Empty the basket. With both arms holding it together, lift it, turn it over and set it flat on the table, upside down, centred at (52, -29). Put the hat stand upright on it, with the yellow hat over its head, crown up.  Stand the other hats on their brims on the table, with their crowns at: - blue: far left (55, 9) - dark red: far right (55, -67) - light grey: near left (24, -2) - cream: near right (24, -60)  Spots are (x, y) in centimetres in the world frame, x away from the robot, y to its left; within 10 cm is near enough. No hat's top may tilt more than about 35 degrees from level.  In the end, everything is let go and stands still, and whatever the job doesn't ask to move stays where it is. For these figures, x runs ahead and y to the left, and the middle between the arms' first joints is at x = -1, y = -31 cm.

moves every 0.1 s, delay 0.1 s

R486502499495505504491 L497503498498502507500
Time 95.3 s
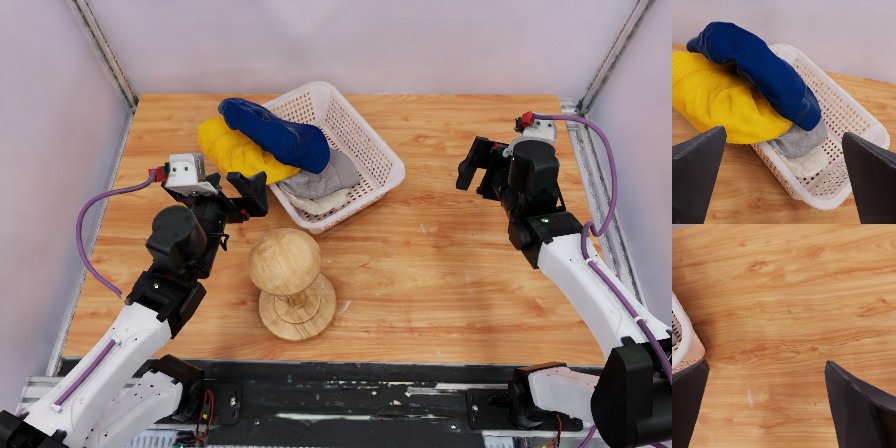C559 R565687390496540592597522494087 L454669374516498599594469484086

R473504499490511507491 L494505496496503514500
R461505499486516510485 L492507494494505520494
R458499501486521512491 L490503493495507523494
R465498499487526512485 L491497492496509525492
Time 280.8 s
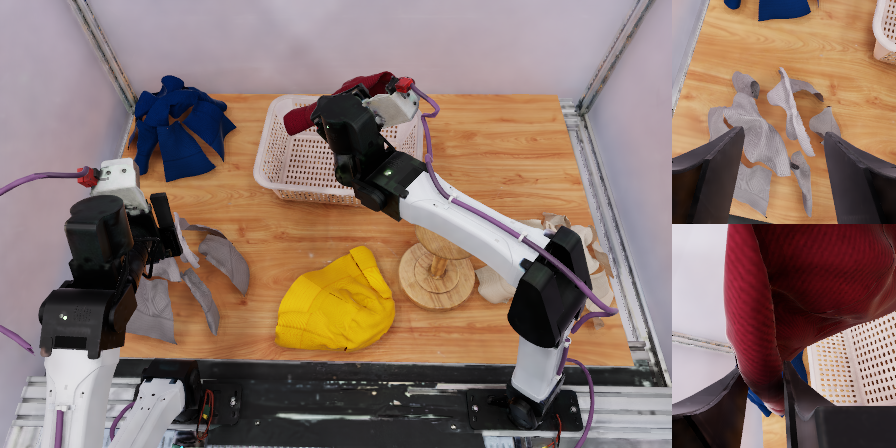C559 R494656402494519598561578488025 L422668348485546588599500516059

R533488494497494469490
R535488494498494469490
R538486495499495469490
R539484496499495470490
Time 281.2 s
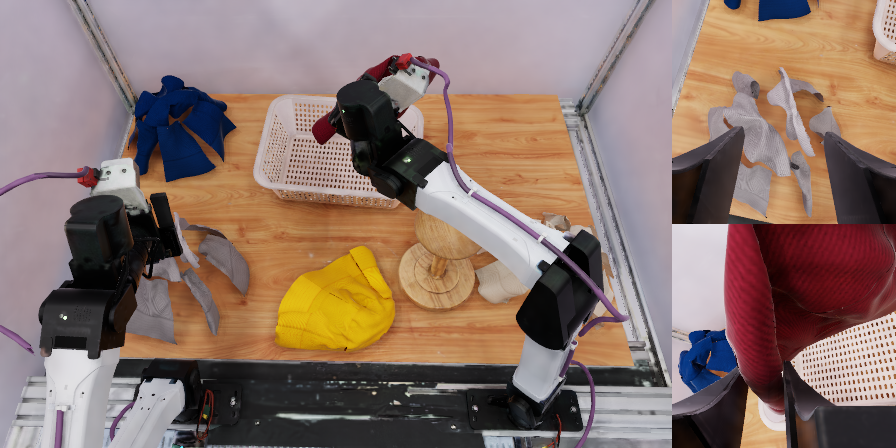C559 R502656402495525597582556490025 L422668348485546588599500516059

R539483495500495470490
R538484495499494471490
R539485495499494471490
R536486495499494472490
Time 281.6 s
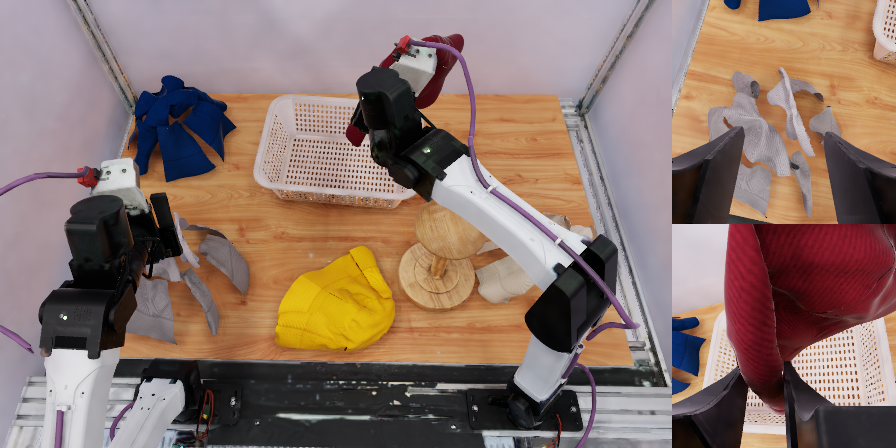C559 R513655403497529596596527494025 L422668348485546588599500516059

R533486495499495475490
R528486494500495479490
R520485494501497486490
R518485494501498489490
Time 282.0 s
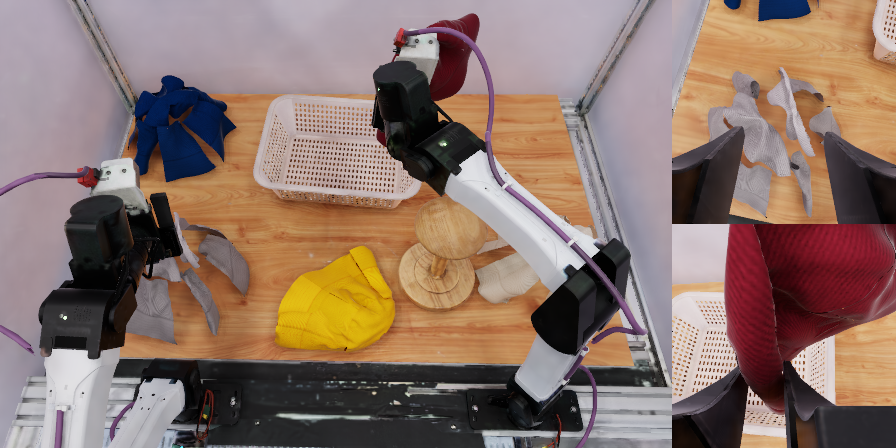C559 R520655404499531595600505499025 L422668348485546588599500516059

R516486494501498491490
R517487494501498491490
R518486495501499491490
R518485494501499492490
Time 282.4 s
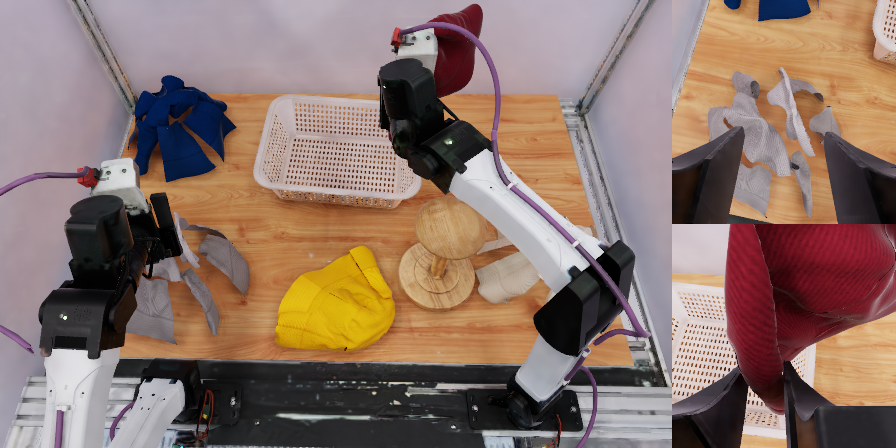C559 R523655404499532595600497502025 L422668348485546588599500516059

R517486494501499492490
R514487494501499494490
R512486494502500496490
R509487494
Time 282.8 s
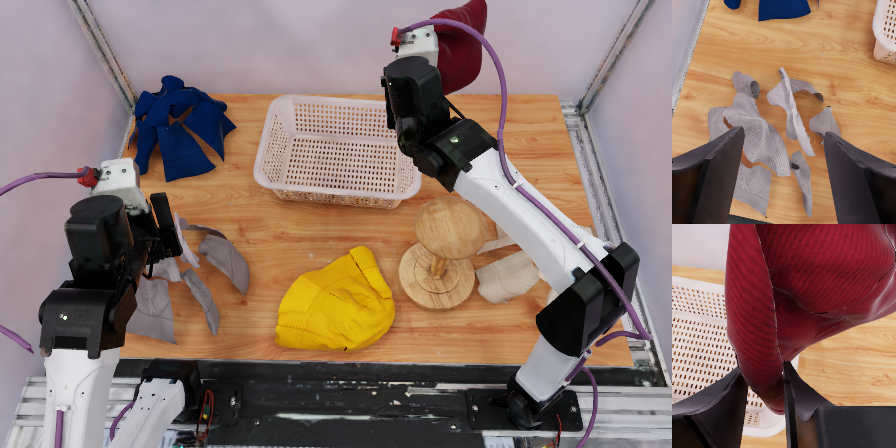C559 R526655404500533595599489504025 L422668348485546588599500516059

R508487494
R508488495
R508488495
R507489495
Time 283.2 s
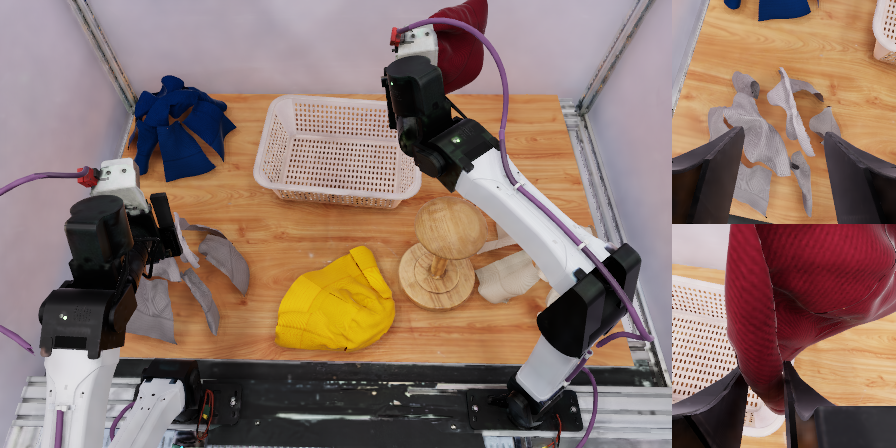C559 R526654403500532595599487504025 L422668348485546588599500516059

R505493497
R503498499
R501504501
R501505502
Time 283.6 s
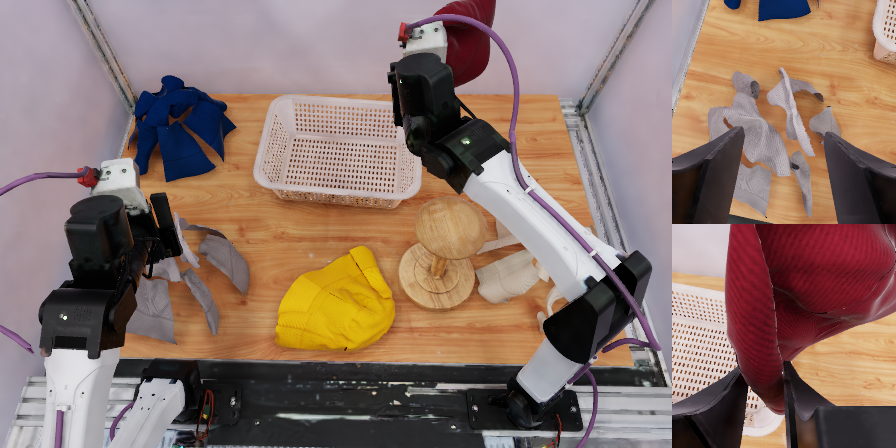C559 R528650402500530595599489504025 L422668348485546588599500516059

R500504502
R500504502
R500504502
R500503502
R500503502
R499503502
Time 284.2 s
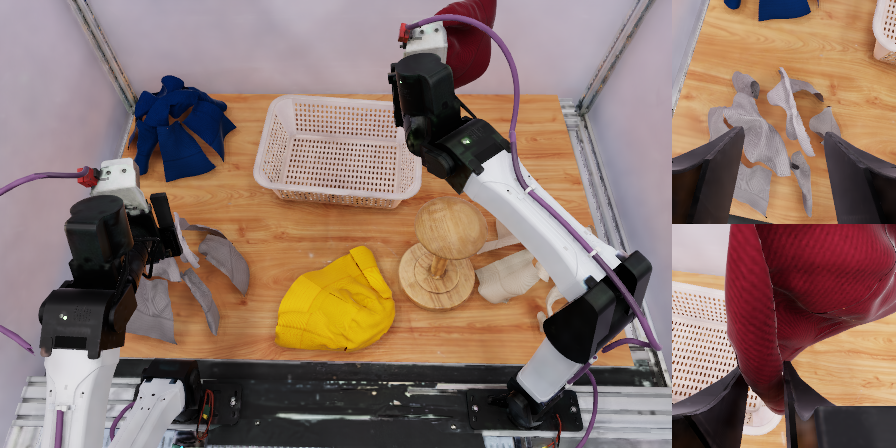C559 R528650402500530595599489503025 L422668348485546588599500516059

R499503502
R499503501
R498503501
R499503501
R508502502498498492490
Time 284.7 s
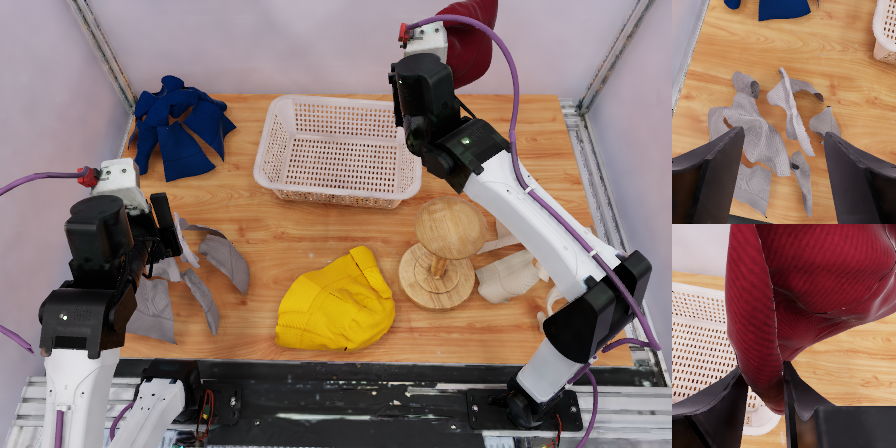C559 R528651402501530595599488503025 L422668348485546588599500516059

R518501502498496485490
R527500502497494477490
R530498501496493474490
R529497498495490472490
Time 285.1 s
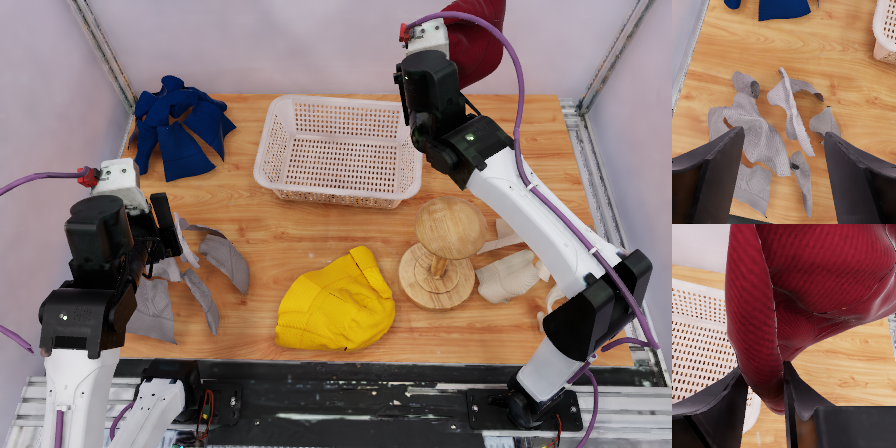C559 R534652404505532595597476503025 L422668348485546588599500516059

R528496495495489471490
R528494495495488471490
R528492494496487472490
R529491492496487472490
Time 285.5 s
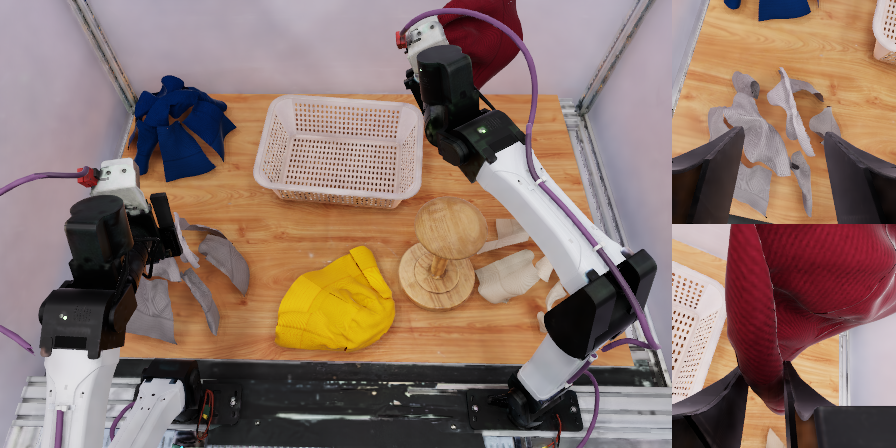C559 R544653406509535593586451510025 L422668348485546588599500516059

R530490491496487472490
R529490492495487472490
R528491493495486472490
R528493493494486472490
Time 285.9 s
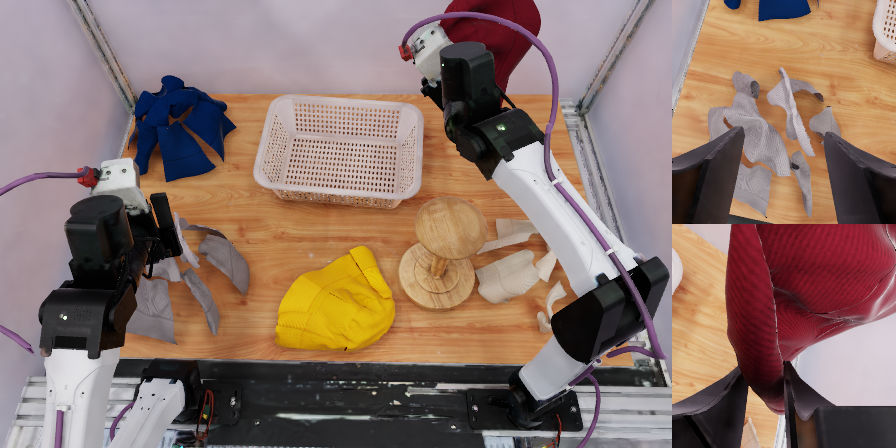C559 R554652406512537592569430519025 L422668348485546588599500516059

R528495493494486472490
R527493493494486473490
R526493493494485473490
R525492493494485473490
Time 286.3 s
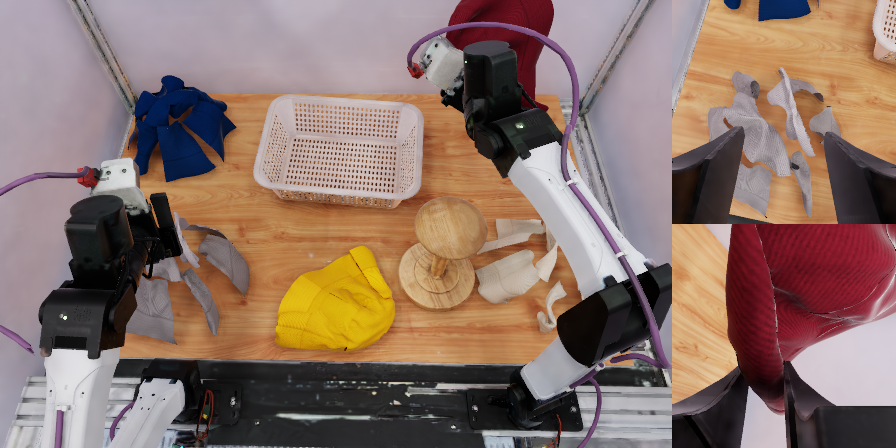C559 R564652406515540590547417529025 L422668348485546588599500516059

R525493493494485473490
R525493494494484473490
R525493494494484474490
R522493495494485475490
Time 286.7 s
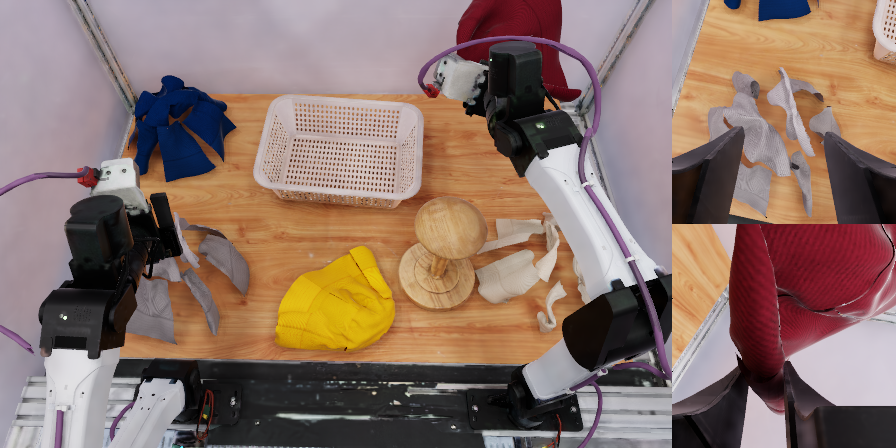C559 R575651407518542589521410539025 L422668348485546588599500516059

R517493494495485478490
R511494495495486481490
R504495494497488488490
R503493494498490490490
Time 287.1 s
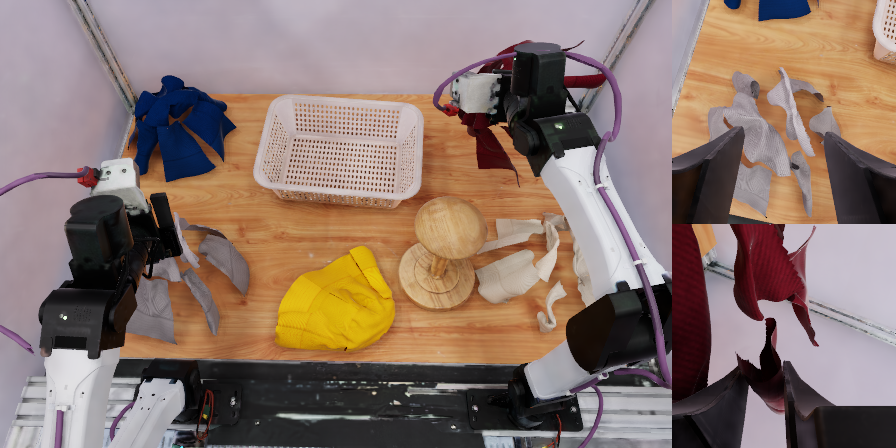C559 R583651407520545587496412546025 L422668348485546588599500516059

R501492494499491492490
R503493493499491493490
R504494493499492493490
R504495493499492493490
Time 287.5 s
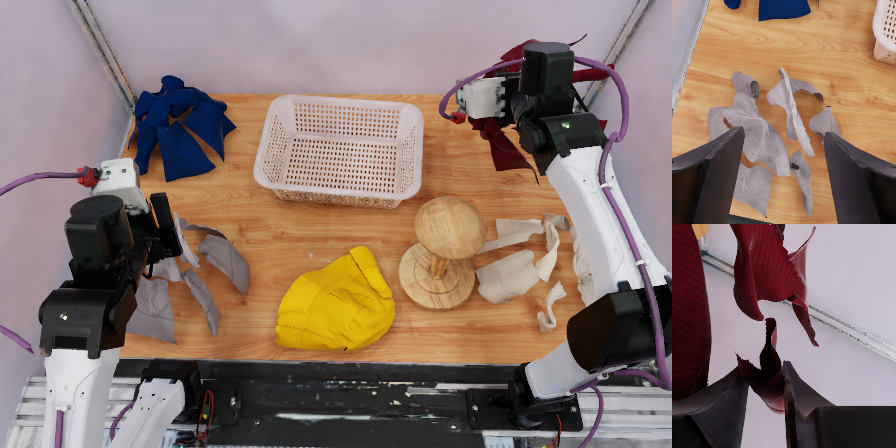C559 R585650408520545587487413548025 L422668348485546588599500516059

R503495493499492493490
R500495493499493495490
R497495493500494498490
R495495493501494500490
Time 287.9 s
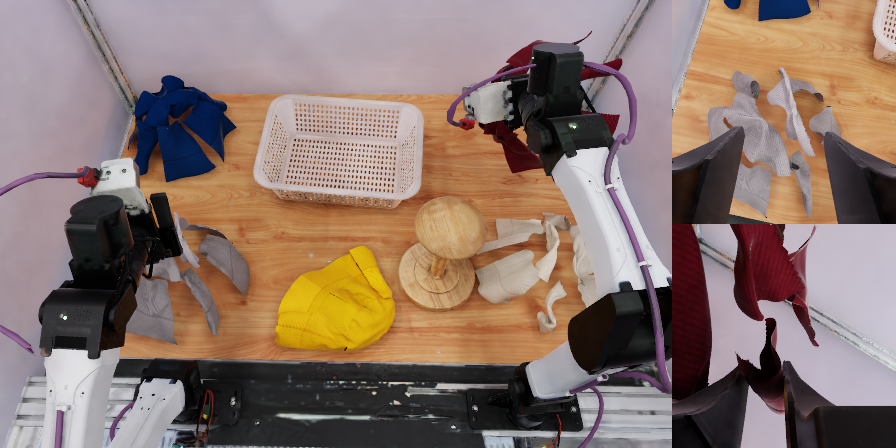C559 R588650408521546587480416549025 L422668348485546588599500516059

R494495493501495501490
R494495493501495501490
R495495493501496502490
R495495493501496502490
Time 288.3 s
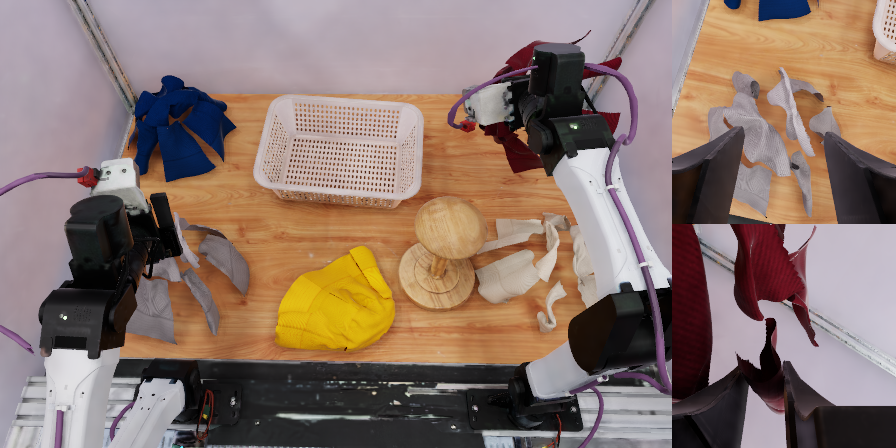C559 R588650407519546587478416549025 L422668348485546588599500516059

R497497495501497501490
R498500498
R499503501
R500503503
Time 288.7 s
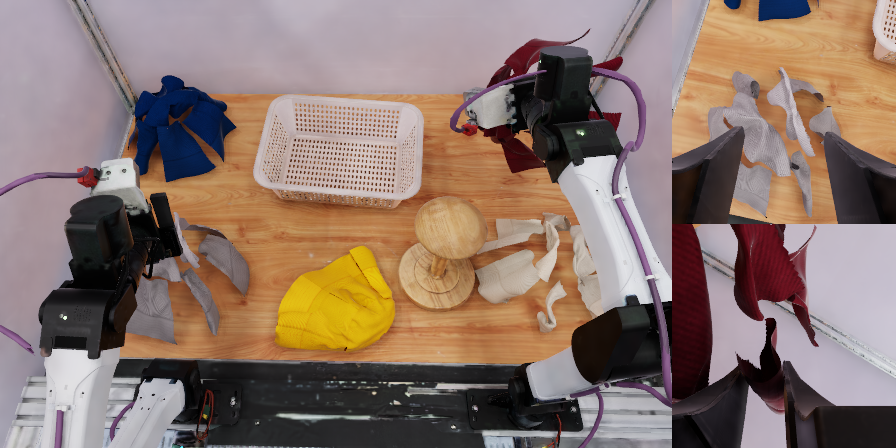C559 R587648405516545588477415547025 L422668348485546588599500516059

R500503503
R501502503
R501503503
R501502502
R500502502
R500502503
R500502502
R506508504499504507490
R512513505499506514490
R517517506498509520490
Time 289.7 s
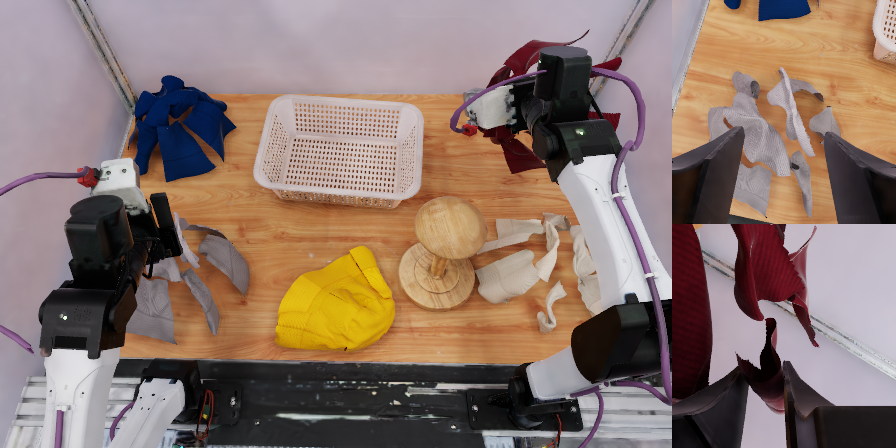C559 R588650406516546587480415549025 L422668348485546588599500516059

R518517506499510525490
R515514505499511527490
R513510505500511528490
R512508504501511528490
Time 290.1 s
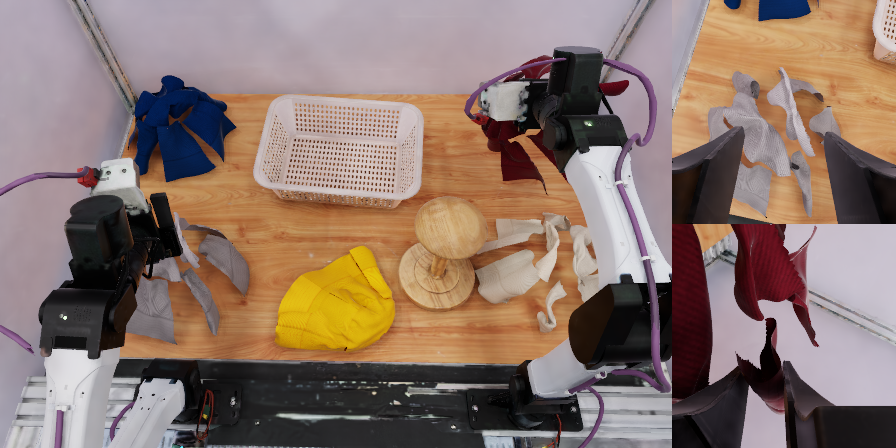C559 R595657408517552584500415553025 L422668348485546588599500516059

R512509504500512528490
R512512504500512528490
R512512505499513528490
R512513504499513528490
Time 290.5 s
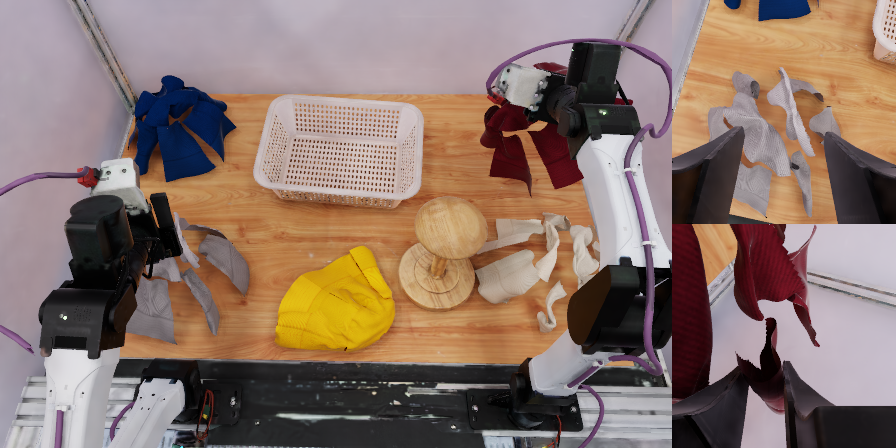C559 R601662410515557581525419552025 L422668348485546588599500516059

R511511504499513528490
R510510503499513526490
R507508503499511523490
R504506502499510520490
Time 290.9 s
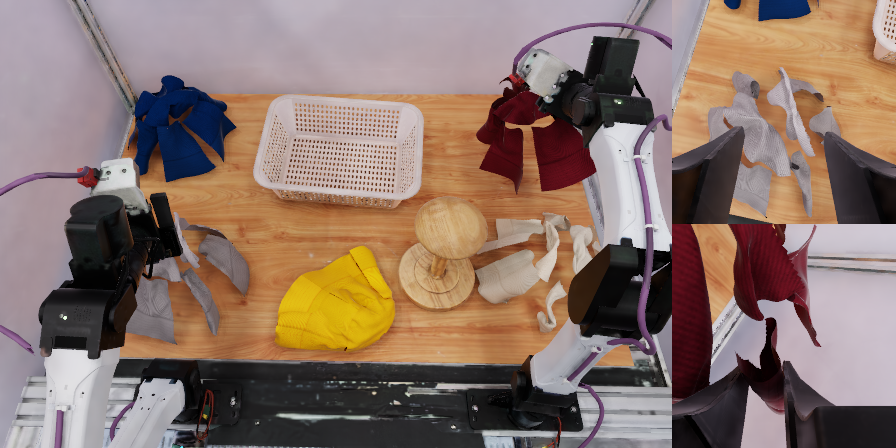C559 R607668411513562577549428549025 L422668348485546588599500516059

R499502501500506516490
R499499500500506514490
R499498500501505512490
R500497502501505512490
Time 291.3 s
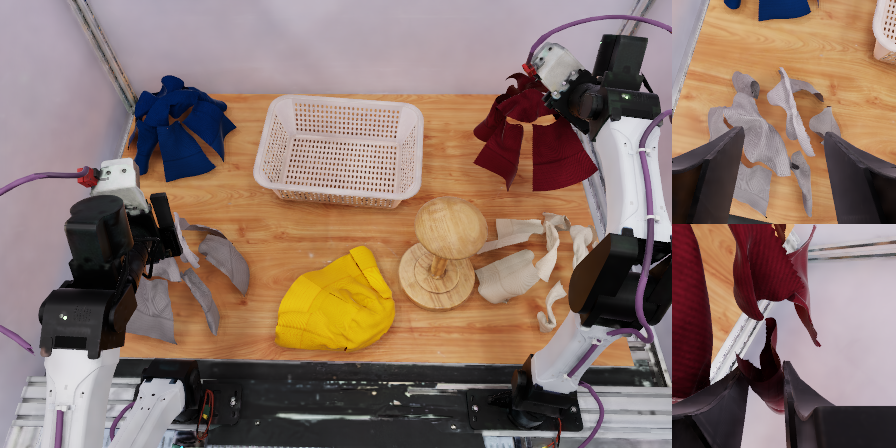C559 R609671412511565575561436546025 L422668348485546588599500516059

R501499502500506512490
R502499502500506512490
R500499501500505510490
R498497500500503508490
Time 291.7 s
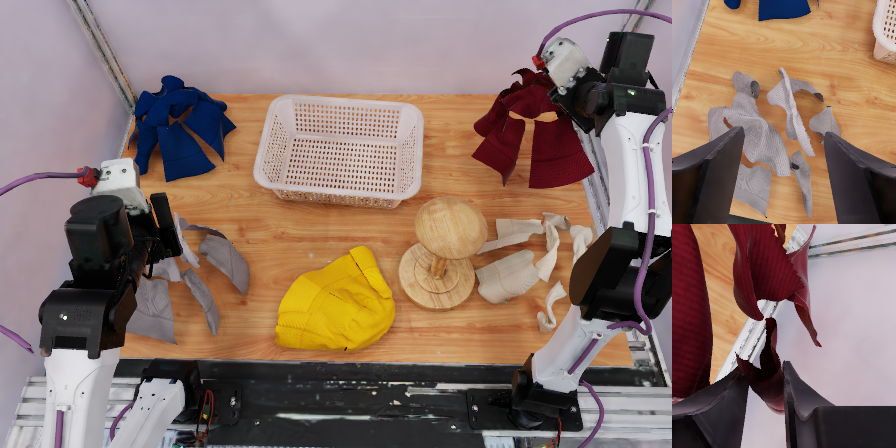C559 R611673412510566574568441543025 L422668348485546588599500516059

R496495499501502506490
R495492500502501505490
R495492500502501504490
R495492500502500504490
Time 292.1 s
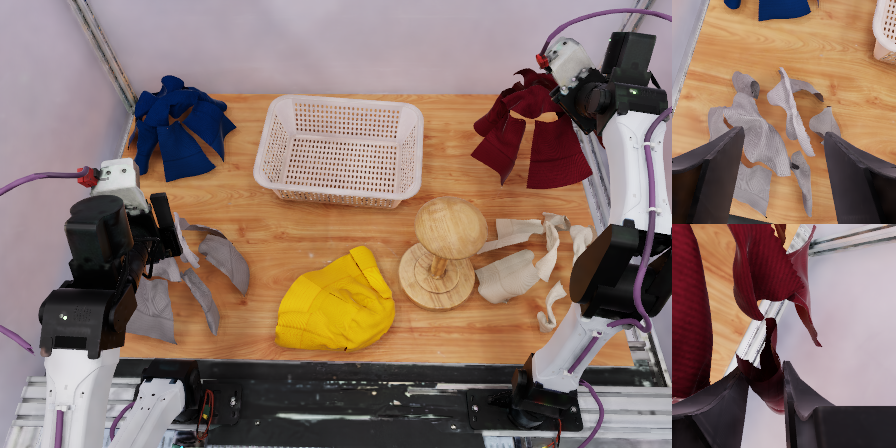C559 R611674412510567573571444542025 L422668348485546588599500516059

R496492500502500504490
R496492500502500503490
R498493500
R499496499
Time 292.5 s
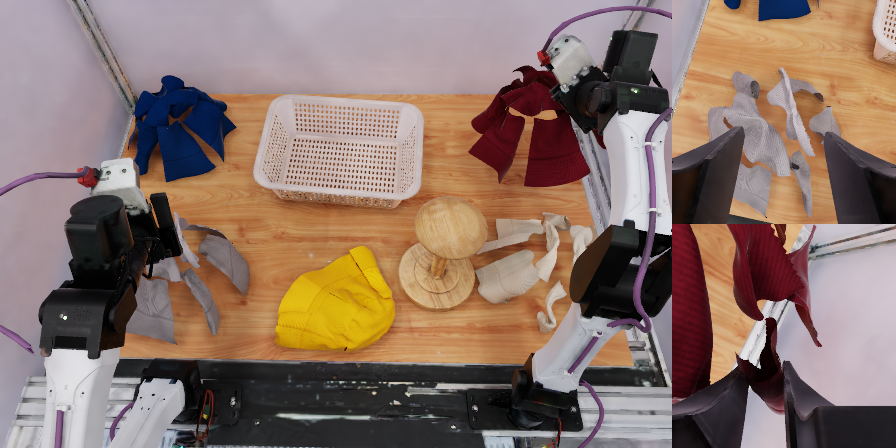C559 R610673413508567574572445542025 L422668348485546588599500516059

R499498499
R500498499
R500498499
R500497499
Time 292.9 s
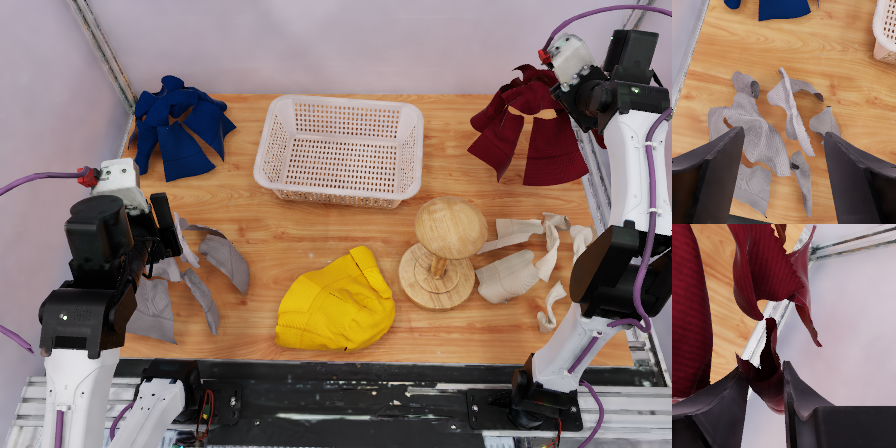C559 R610672412507566574573446541025 L422668348485546588599500516059

R500497500
R501498500
R500497500
R500498500
R501498500
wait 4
R504512505500500503490
R509524510501500506490
R512535515502500509490
R513547520502500512490
R511557523501499513490
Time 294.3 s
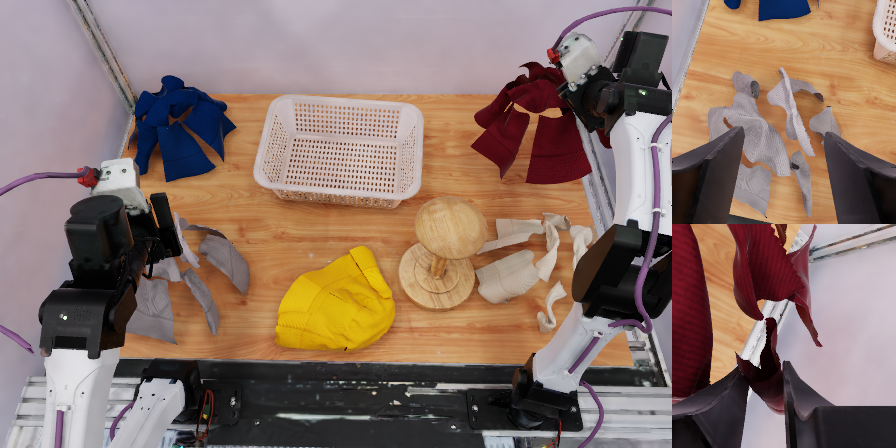C559 R614674413506565576575447539025 L422668348485546588599500516059

R509559526501498514490
R508558526501498514490
R507554525502498514490
R506553523502498514490
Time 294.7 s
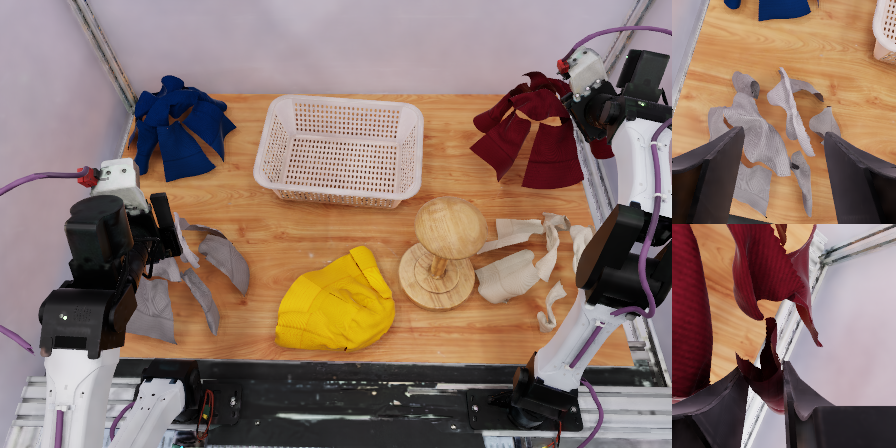C559 R618687419499565576581456539025 L422668348485546588599500516059

R504553520502498513490
R501551515501498510490
R499548511501498508490
R496543509500498505490
